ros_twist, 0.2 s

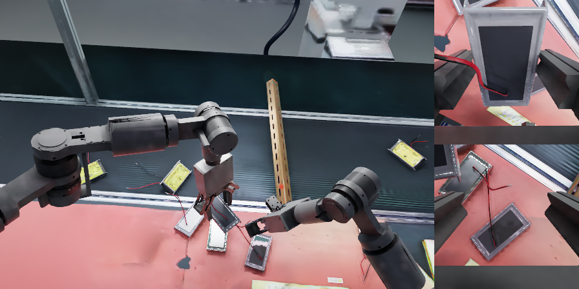R 440 -128 137, 37 30 -88, 58 -81 -3, 72. L 463 -7 141, -7 -8 -99, 69 -72 1, 58. Camera -18 -23 998, 64 3 -77, 7 -100 2

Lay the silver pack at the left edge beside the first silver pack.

right_twist: {linear: {x: -0.120, y: 0.356, z: 0.187}, angular: {x: 0.23, y: -0.45, z: 0.68}}
right_gripper: {position: 0.074}
left_twist: {linear: {x: 0.000, y: 0.000, z: 0.000}, angular: {x: 0.00, y: 0.00, z: 0.00}}
left_gripper: {position: 0.045}
